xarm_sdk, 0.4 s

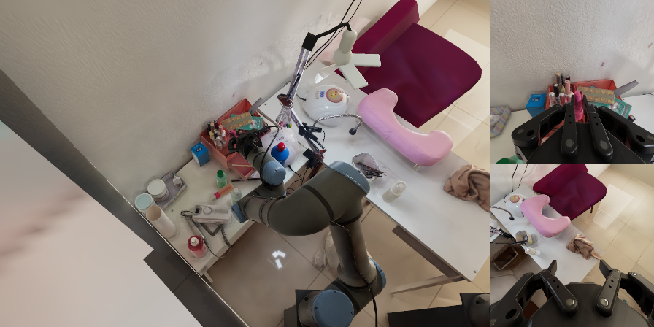R 379 -365 417, 46 0 -89, -1 -100 0, 87. L 650 625 180, 77 50 -39, 55 -84 1, 18. Camera -54 558 1281, 46 2 -89, 2 -100 -1
right.set_servo_cartesian([378.6, -365.0, 416.6, 180.0, -27.7, -0.6])
right.set_gripper_position(847)
left.set_servo_cartesian([650.3, 624.8, 179.7, 178.8, -67.1, 34.3])
left.set_gripper_position(173)

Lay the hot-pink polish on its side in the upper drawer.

left.set_servo_cartesian([644.0, 618.1, 196.2, 177.9, -59.2, 36.4])
left.set_gripper_position(2)
